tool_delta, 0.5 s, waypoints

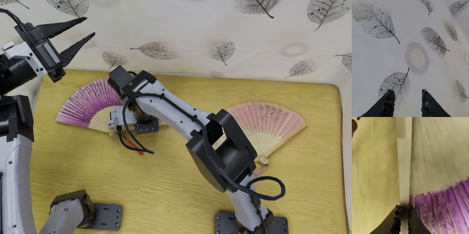R -86 829 290, -3 100 1, -16 -1 99, 10. L -157 416 320, 85 -11 52, 47 62 -63, 27. Camera 876, 0 93 36, 100 0 0

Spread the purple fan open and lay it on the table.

R509504508503496498490 L500499499500500500501
